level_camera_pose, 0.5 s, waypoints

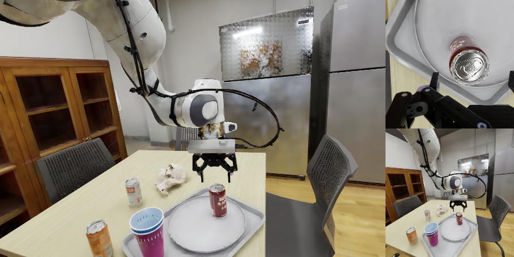R 40 356 617, 0 100 1, -98 0 20, 86. Camera 490, -3 25 97, 99 11 0
R510589404500600501402500520086

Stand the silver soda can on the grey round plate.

R464583419500600500402500521086
